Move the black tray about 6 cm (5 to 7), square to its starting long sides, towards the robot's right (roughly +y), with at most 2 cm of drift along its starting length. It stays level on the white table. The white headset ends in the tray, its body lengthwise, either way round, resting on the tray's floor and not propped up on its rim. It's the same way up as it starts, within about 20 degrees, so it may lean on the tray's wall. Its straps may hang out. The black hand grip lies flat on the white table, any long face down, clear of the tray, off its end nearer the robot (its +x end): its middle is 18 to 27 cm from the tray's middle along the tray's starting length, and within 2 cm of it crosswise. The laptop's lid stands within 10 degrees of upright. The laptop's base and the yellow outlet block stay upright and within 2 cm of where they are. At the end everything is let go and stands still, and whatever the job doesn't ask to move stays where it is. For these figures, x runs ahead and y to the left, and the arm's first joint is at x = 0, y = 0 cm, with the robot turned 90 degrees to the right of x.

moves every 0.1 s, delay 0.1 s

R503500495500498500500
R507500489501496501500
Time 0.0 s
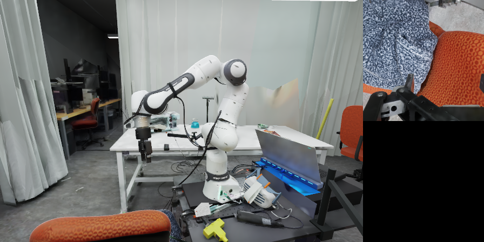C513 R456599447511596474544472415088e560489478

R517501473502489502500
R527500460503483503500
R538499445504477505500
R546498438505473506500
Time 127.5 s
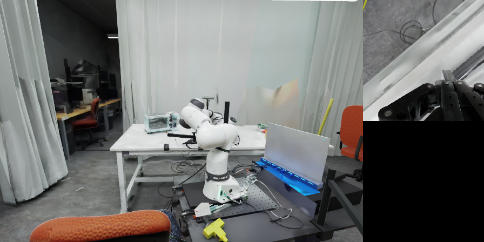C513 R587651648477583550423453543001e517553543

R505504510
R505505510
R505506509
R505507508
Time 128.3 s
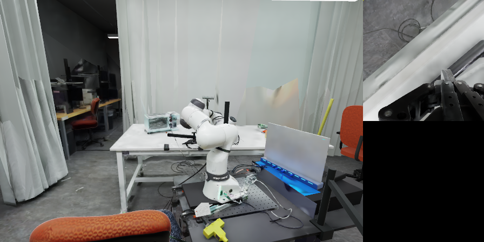C513 R587650651477583551424452543001e519554543

R504508504
R503507502
R502506501
R500503500
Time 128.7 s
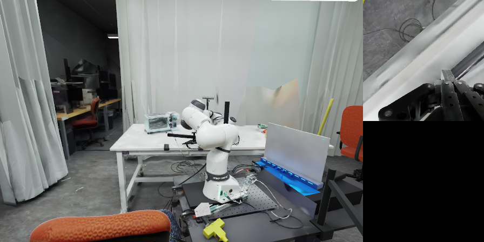C513 R588651652477583550424453544001e519555544

hold
R499497499
R499496498
R499496498
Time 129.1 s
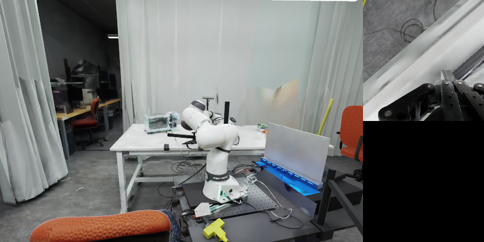C513 R588653652478584550423453544001e520557544

R499496498
R499496499
R499496499
R499496499
R499496499
R499497498
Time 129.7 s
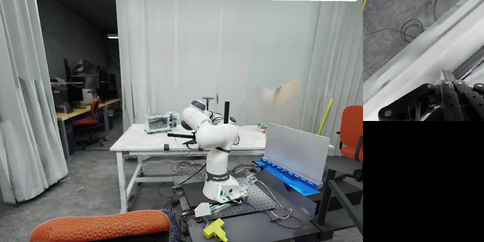C513 R588652652478584550423453544001e520556544

R499498498
R499499499
R498500499
R498501499
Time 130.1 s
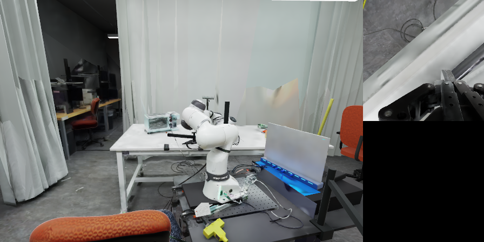C513 R588652652477584550424453544001e520556544

R498501499
R498501499
R498501499
R498501499
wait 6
R501497499
R501495497
R500489491
R500483485
R499470481
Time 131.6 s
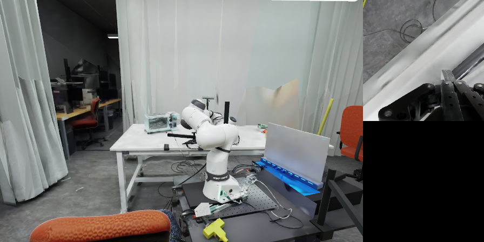C513 R588651651477584550424453544001e519554543

R499458478
R499442482500501501514
R499431485501502501506
R501425492502506501526
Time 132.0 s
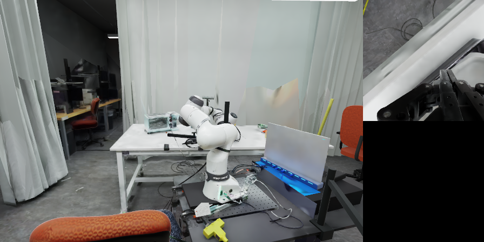C513 R589639646479584551423454544008e515547540

R503423497503510501518
R505428503504513501540
R507434507505515500538
R508445508504514499540
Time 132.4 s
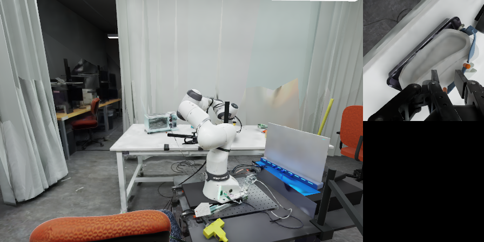C513 R591617645483581556428451549033e512537535

R508454509503513498537
R505466508502510498534
R504475507502508498525
R502483505501505498516
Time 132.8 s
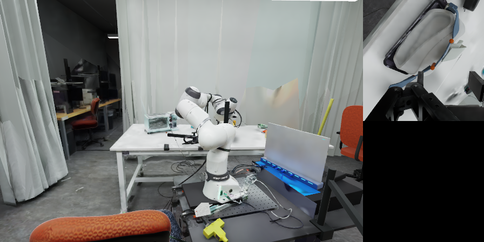C513 R593605647489579561433449554068e510534531

R501488504500503499507
R500490505
R500490505
R500490505
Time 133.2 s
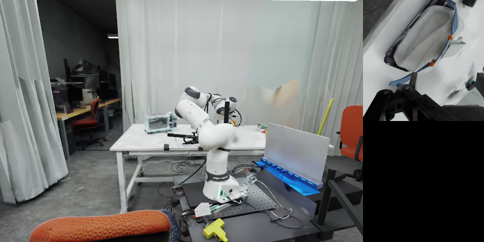C513 R593604647491579561434449556080e509533531

R500490505
R499490506
R498493506
R499496505
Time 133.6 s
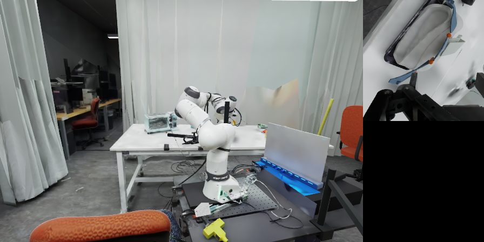C513 R593602647492579561435449557079e509533531

R500499503
hold
hold
hold
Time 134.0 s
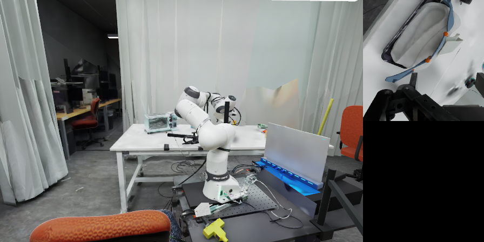C513 R593601648492579561435450556079e509533530

hold
hold
hold
hold
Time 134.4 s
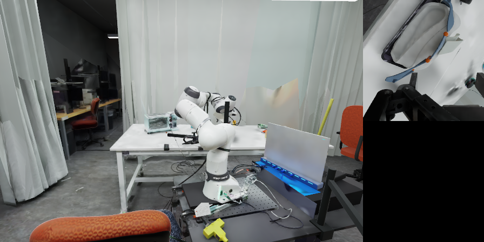C513 R593601648492579561435450557079e509533530

hold
hold
hold
hold
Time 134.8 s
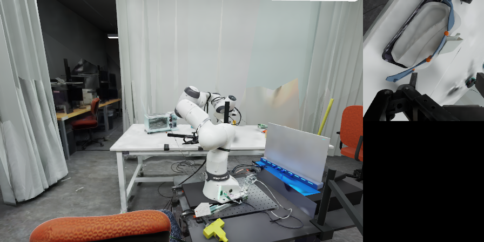C513 R593601648492579561435450557079e509533531

hold
hold
hold
hold
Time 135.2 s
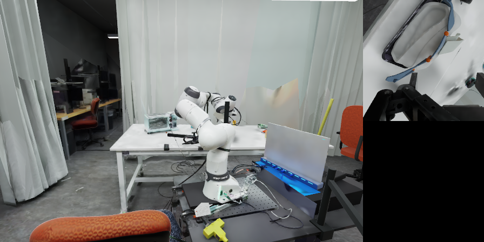C513 R593601648492579561435450557079e509533531

done
